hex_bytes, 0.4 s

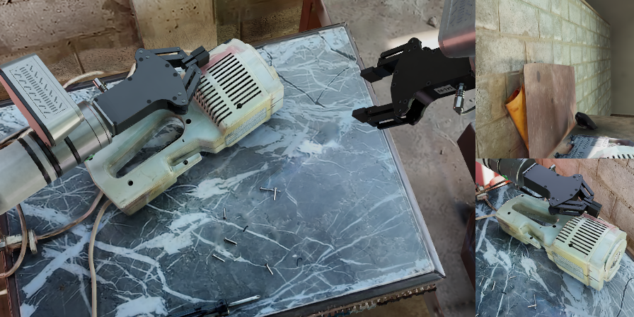R 143 638 333, -59 79 15, 24 -1 97, 45. L -44 682 405, 77 10 63, 63 3 -77, 3. Camera 790, 0 93 38, 100 0 0

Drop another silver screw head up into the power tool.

80080080080080080042681A80E80C7F87FA812B55
